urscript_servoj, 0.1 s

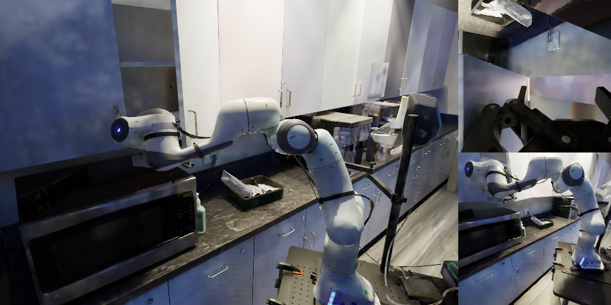R joints -8 27 36 -75 -80 72 104, 667 -57 681, 7 -92 -39, 100 8 0, 87. Camera 111 872 999, 30 -90 -32, -95 -32 0
servoj([-0.1397, 0.4645, 0.6262, -1.3055, -1.3878, 1.2566, 1.8143])
rq_move(2)

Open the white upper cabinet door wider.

servoj([-0.2702, 0.1499, 0.6431, -1.6929, -1.2284, 1.3843, 1.8878])
